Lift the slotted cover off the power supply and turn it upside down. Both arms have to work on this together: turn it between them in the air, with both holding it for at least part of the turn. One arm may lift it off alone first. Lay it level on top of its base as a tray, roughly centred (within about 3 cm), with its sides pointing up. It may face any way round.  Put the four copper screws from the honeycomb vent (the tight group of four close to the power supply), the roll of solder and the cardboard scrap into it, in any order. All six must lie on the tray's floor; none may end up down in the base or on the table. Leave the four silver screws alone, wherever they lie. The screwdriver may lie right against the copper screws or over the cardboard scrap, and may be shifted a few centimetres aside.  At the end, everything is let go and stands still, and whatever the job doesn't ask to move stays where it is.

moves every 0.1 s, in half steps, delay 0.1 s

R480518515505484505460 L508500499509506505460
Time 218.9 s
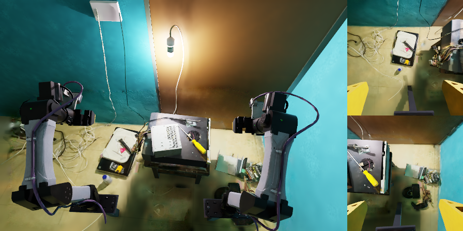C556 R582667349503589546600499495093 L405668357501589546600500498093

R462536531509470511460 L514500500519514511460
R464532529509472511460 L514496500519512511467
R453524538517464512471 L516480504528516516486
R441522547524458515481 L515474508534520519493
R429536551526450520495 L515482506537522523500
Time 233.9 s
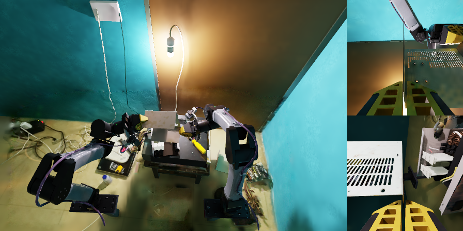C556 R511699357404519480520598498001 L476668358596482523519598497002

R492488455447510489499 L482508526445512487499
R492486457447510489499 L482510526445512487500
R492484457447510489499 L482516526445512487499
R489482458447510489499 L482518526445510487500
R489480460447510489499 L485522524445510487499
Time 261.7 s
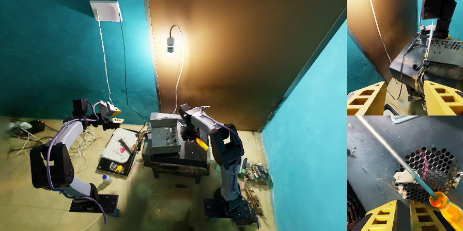C556 R527738368500600499600500497012 L441694378586533539539506408045

hold
R502506498498498498500
R503512496496498497500
R503516494
R503516494494498497500
R503510496
R503508496
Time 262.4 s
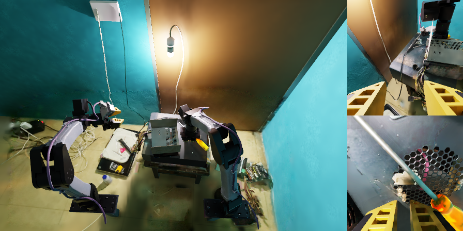C556 R527739367501600498600499497012 L441694378586533539539506408045

R503508496
R503508496
R503508496496498497495
R503508496496498497495
R503508496496498497495
R503508496496500497495
R500508498
R500508498
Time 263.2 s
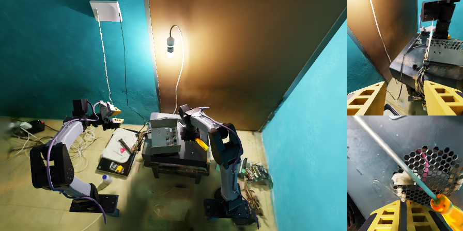C556 R527739367501600498600499497004 L441694378586533539539506408045

R501508496
R500502498498498500507
R500494500500498500500
R500494500
R500496500
R500496500
R500496500
R498496500
R498496500
R498496500
R500496500
R498464502502498502500
R498434502
R500404500504498503500
R500378500507498505500
R502356488517496510500
R503334478526496518500
R502362482524496515500
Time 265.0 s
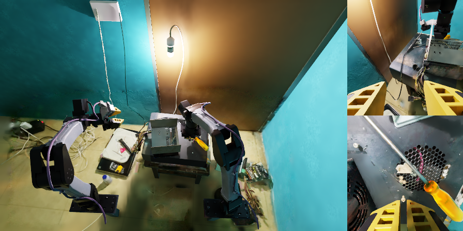C556 R527726368499600502600501497004 L441694378586533539539506408045

R478370481523494511500
R454384480521490507500
R430398483524490505500
R421402489528494504500
R428412494530498500500
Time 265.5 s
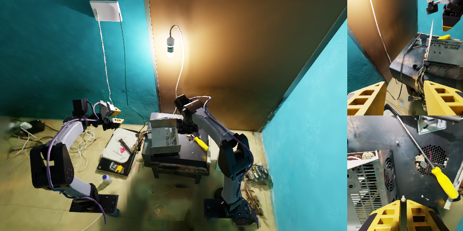C556 R515710364492599513600507506004 L441694378586533539539506408045

R462428501526504499500
R461446505529506498500
R455460506531506496500
R432460509539504497500
R440462514534504501500
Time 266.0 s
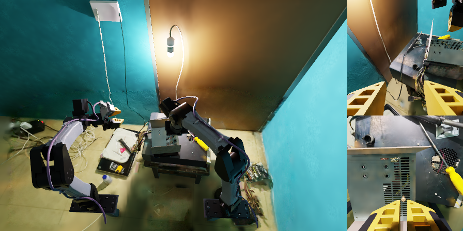C556 R503705360495597523599503510004 L441694378586533539539506408045

R436466530538506503500
R432470541542508506500
R423470544544506506500
R436466538537504507500
R450472540535506509500
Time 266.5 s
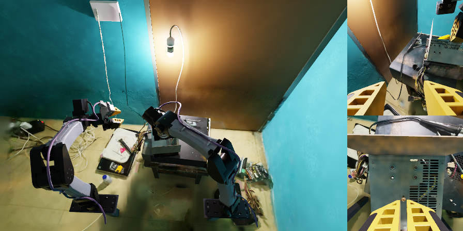C556 R489708360496594535599499514004 L441694378586533539539506408045

R466478544533508508500
R468486544531508508500
R475488535524506505500
R486496526520506505500
R495498524516506504500
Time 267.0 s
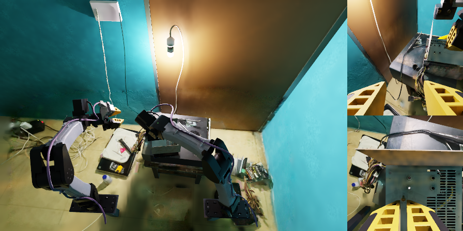C556 R484710363495590543599499513004 L441694378586533539539506408045

R497496522516506504500
R497494520513504506500
R497496520513504506500
R498498518514504504500
R497494520514504504500
